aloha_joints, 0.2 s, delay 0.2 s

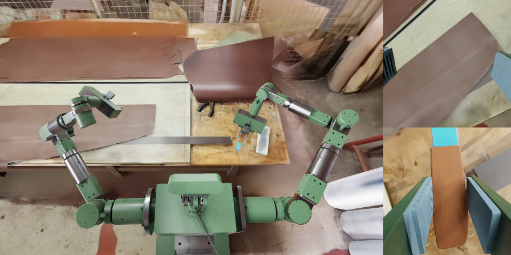R joints 16 57 -15 -87 121 89 -102, 406 -277 82, -28 15 -95, 47 88 0, 27. L joints -18 56 -42 -110 -88 123 -31, 458 365 332, 56 -3 -83, -53 -78 -33, 86. Camera -118 14 1136, 48 -1 -88, -1 -100 0
[-0.309, 0.975, -0.737, -1.913, -1.530, 2.149, -0.542, 1.00, 0.272, 0.986, -0.254, -1.515, 2.118, 1.545, -1.780, 0.32]

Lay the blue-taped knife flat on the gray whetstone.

[-0.309, 0.975, -0.737, -1.913, -1.530, 2.149, -0.542, 1.00, 0.267, 0.841, -0.275, -1.402, 2.045, 1.688, -2.181, 0.14]
